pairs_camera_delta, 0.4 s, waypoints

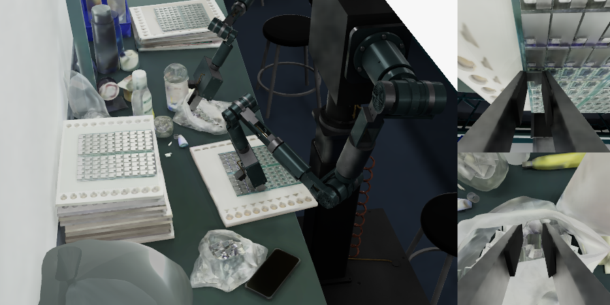R -127 -168 2259, -49 76 43, -20 -58 79, 22. L 93 96 1945, 32 68 66, -29 -60 75, 16. Camera 1306, 0 -79 -61

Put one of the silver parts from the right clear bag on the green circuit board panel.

R: position x=+4 y=+9 z=+9 rotation rx=-0.3 ry=-0.2 rz=-0.1 grip=+1 | L: position x=+0 y=+0 z=+0 grip=-5
